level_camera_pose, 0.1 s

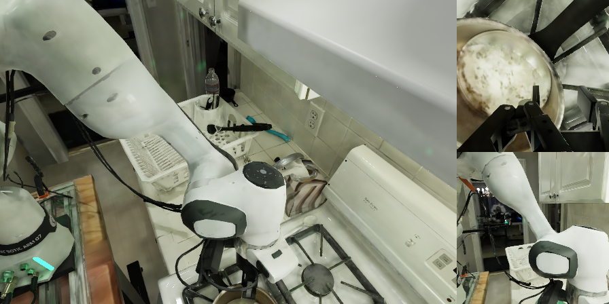R 49 647 213, -3 98 -18, 17 18 97, 42. Camera 712, 0 69 72, 100 0 0
R512662303497598482517518597042

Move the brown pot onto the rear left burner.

R512662303497598482517518597038
